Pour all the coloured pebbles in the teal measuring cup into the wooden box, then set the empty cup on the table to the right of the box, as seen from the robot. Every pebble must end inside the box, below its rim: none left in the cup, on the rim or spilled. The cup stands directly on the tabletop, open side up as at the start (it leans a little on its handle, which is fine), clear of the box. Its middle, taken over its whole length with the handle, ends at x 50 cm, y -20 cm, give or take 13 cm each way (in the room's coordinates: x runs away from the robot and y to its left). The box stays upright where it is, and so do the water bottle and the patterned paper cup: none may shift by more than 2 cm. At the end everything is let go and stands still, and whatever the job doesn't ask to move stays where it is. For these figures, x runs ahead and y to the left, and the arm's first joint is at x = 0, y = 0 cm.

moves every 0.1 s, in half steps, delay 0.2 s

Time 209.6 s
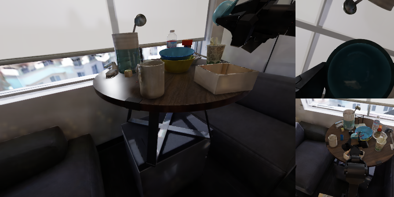C528 R555491359433480571428541444055

hold
R507500507503504486490
R517500516506510474490
R535506533513520445490
R548508547517526423490
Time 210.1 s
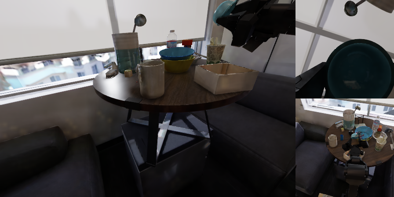C528 R557491360434484573430547447055

R561516558517524401490
R567520561514520393490
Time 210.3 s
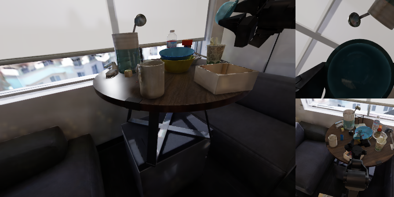C528 R562492365437497578441567455055

R572530565509510386490
R570536565505502386490
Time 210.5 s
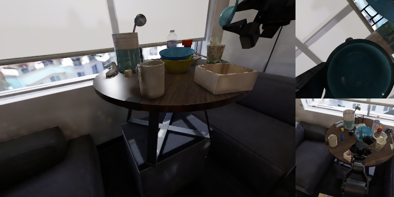C528 R569495371445515582467587462055

R574550565499490387490
R574562565490482389490
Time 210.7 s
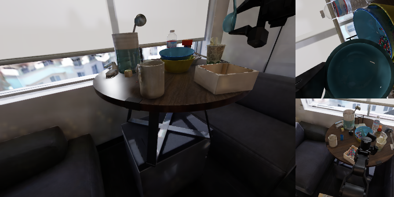C528 R576498377455533583503593464055

R572570563486468392490
R567574559482458396490
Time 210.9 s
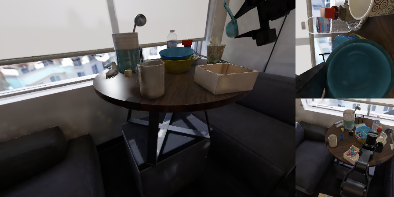C528 R583504384466551579540584463055

R558576550481446402490
R546570541483436408490
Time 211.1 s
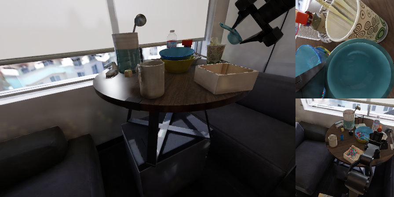C528 R590512390477566571572561467055

R530562525490428419490
R517556514493424427490
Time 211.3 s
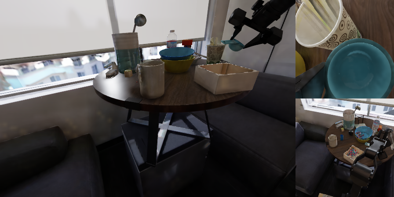C528 R595519394485577562593533482055

R506556505495432443490
R502554500499440452490
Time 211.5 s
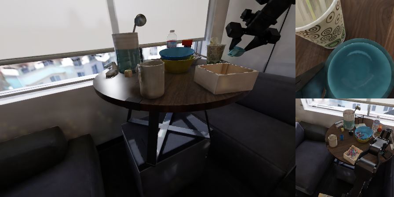C528 R597525395489582557599508508055

R500554498499458468490
R500554500500472478490
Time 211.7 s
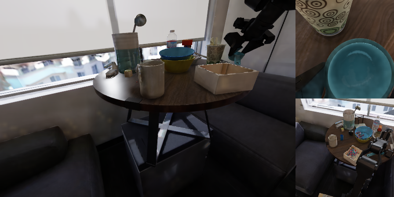C528 R598530395490584554595492530055

R500540500499488490490
R498526500500494496490
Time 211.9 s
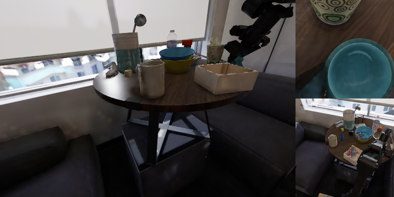C528 R597536395491585552591485540055

R500510500
R502504500
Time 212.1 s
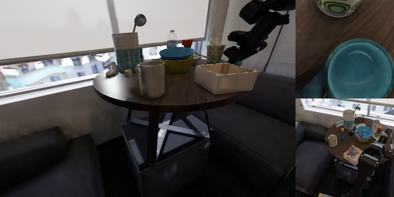C528 R597538395492585552589483542055

hold
hold
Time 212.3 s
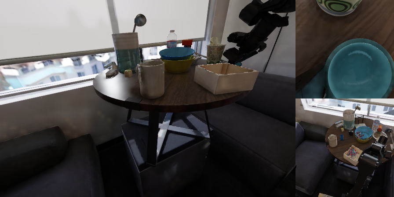C528 R597539395492585553589483542055

hold
R500502498500500500531
R498500498500500500531
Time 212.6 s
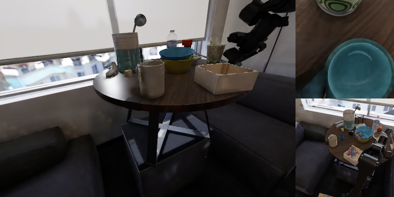C528 R597539395492585552589483542055

R500490498500500500522
R500480496
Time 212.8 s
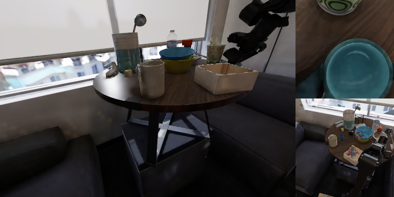C528 R598539395492585552589483542085

R501462490
R503446484
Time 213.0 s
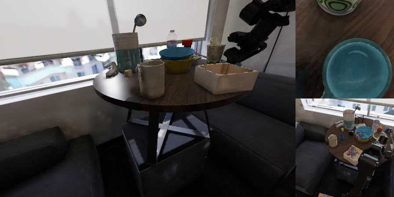C528 R598537395492585552589483542085

R505428472
R505420464
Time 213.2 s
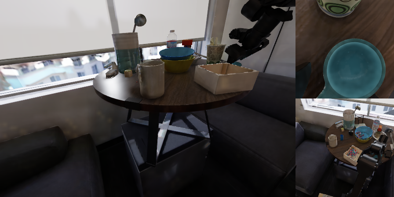C528 R598532393492585552589483542085

R503436470500498500500
R504458478
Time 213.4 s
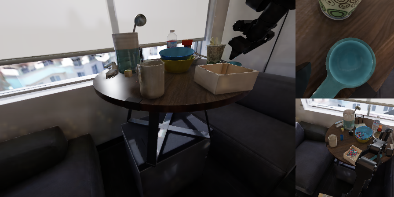C528 R598524390491585552589483542085

R503482490
R500492498
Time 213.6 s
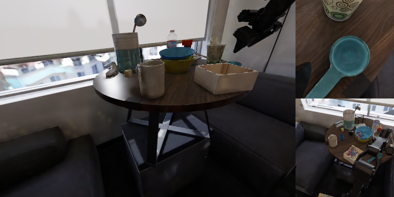C528 R599520388491585552589483542085

hold
hold
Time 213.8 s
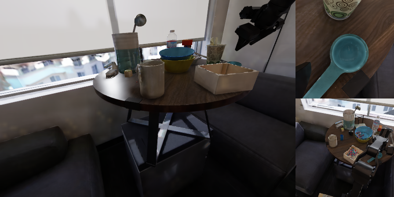C528 R599519387491585552589483542085

hold
hold
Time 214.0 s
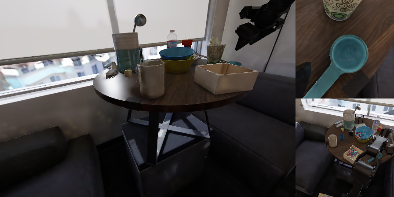C528 R599518387491585552589483542085

hold
hold
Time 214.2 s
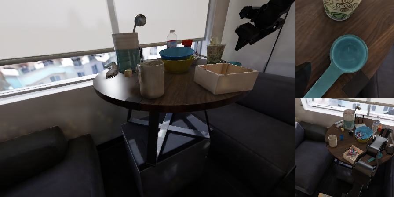C528 R599518387491585552589483542085

hold
hold
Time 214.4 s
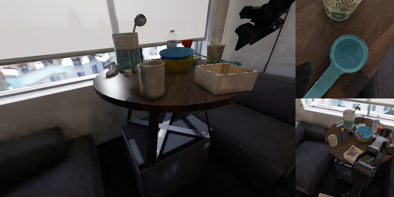C528 R599518387491585552589483542085

hold
hold
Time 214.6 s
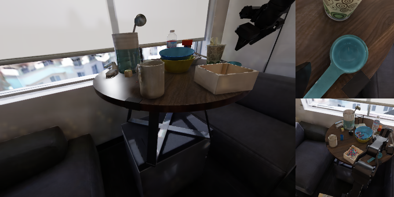C528 R599518387491585552589483542085

hold
hold
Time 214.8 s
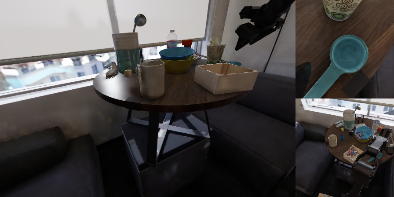C528 R599518387491585552589483542085

hold
hold
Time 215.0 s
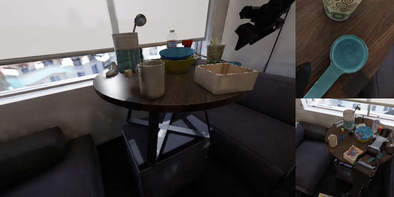C528 R599518387491585552589483542085

done
